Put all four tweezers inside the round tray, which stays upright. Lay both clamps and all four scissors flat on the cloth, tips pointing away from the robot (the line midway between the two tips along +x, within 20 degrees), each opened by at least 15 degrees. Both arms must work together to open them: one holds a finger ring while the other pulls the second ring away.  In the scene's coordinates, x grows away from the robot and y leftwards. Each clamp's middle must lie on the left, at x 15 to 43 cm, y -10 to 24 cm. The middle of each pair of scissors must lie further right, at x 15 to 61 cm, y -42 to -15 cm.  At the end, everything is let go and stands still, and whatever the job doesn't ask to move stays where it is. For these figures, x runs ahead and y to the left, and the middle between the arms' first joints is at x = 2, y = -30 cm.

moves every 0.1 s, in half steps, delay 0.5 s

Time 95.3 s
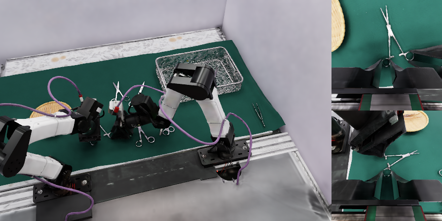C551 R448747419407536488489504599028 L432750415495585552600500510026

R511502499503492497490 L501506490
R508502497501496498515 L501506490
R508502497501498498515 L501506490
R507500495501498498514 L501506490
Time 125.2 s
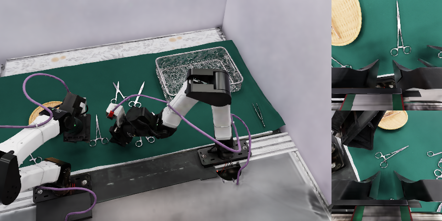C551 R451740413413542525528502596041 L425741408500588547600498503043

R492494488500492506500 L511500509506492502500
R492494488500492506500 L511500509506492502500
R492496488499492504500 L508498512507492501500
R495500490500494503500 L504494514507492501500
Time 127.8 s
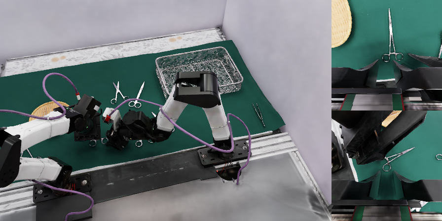C551 R446746412411541522525502597041 L432744412496586551599498510043

R489504506499504504500 L495536482493506502500
R492508506 L493532483493506502500
R492508506 L493528483494506500500
R495508506 L493524483493506502500
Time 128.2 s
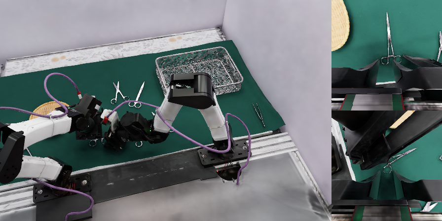C551 R444747412411540522525502597041 L433746414497585552600498509043

R496508505 L495522482493506502500
R498508506 L495520482493506502500
R498508506 L495520482493506502500
R498508506 L493520481493506502500
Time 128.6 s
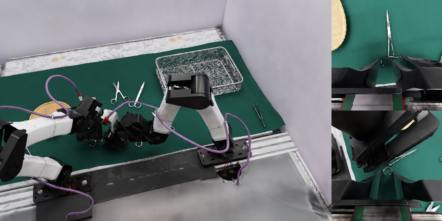C551 R443747412410537522525503597041 L433748414497585552600498509043

R498508506 L493518483493504502500
R500508506 L496512489
R503508505 L497506495
R505508504 L498506493
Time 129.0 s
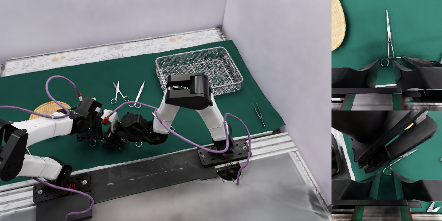C551 R443747412409537522525503597041 L433749414497585552600498509043

R506508502500502497460 L498506493
R506508502500502497460 L498506493
R504508501500502497471 L497506495497500500460
R504508501500502497472 L497506495497500500460
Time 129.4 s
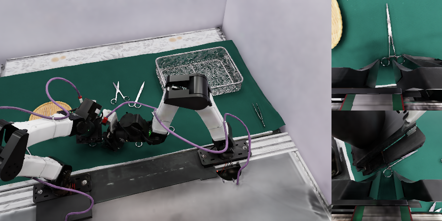C551 R442747412409536522525503597041 L432750413498586551600498507043

R504508501500500497472 L495506493497500500470
R504508498 L501506490496500499474
R504508498 L499506492497500500474
R504508498 L499506492496500499474
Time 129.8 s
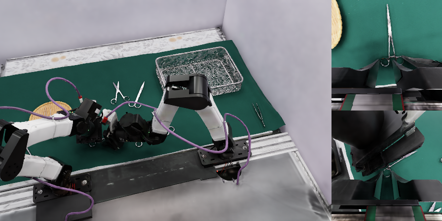C551 R442747413410536523526503597028 L432750413498586551600499507037

R504508498 L499506492
R504508498 L499506492
R504508498 L499506492
R504508498 L499506492
R511506502500490497490 L499506492
R517504505500480497490 L499504492
R527502508500464497490 L499504492
R536500513500452497490 L501504490
R533502508501460496490 L502504491
R533502508501460496490 L504504490
R532502506501462496490 L501504490
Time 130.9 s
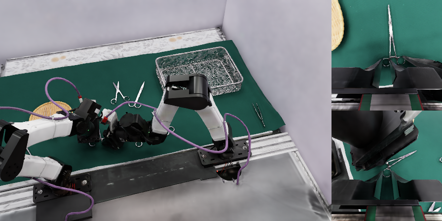C551 R442747413410536523526503597028 L432750413497586551600499507027

R532502509502462494490 L501504490
R529502504502468494490 L501504490
R527502503504472495490 L501504490
R526502504504472495490 L501504490
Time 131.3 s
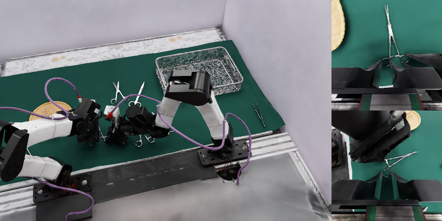C551 R444747415407535507509505599028 L432750414497585552600499508027

R526502504504472495490 L501504490
R523502504504474495490 L501504490
R521502503504476495490 L501504490
R517502499502482494490 L501504490
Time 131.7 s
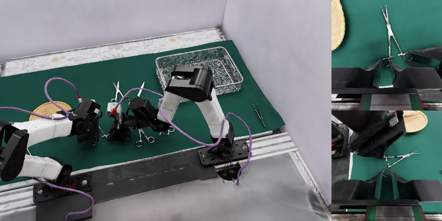C551 R446747417407535493494505600028 L432750414497585552600499508026

R514502496504486495490 L501504490
R512500495504492495515 L501504490
R511500496504494495515 L501504490
R511500496504494495514 L499504492
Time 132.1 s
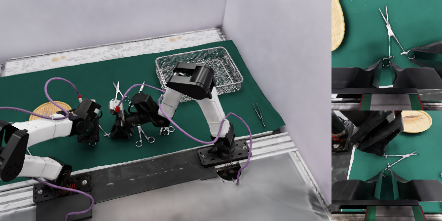C551 R448747419408535483484505599028 L432750414497585552600499507026

R510502501 L499504492
R509500502 L501504493
R509500502 L501504493
R507500501 L501504493
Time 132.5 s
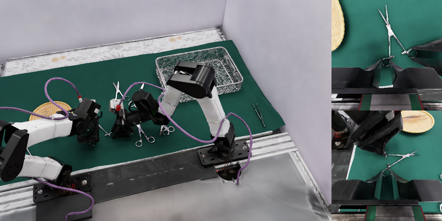C551 R449747419409535479479505598035 L432750414497586552600499507026

R509500502 L499504492
R509500502 L499504492
R506500502 L499504492
R506500502 L499504492
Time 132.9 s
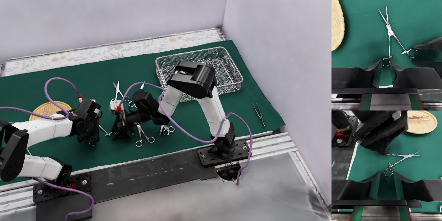C551 R449747419409535477477503597042 L432750414497586552600499507026

R506500502 L499504492
R503500503 L501504493
L501504493
L501504493
L499504492
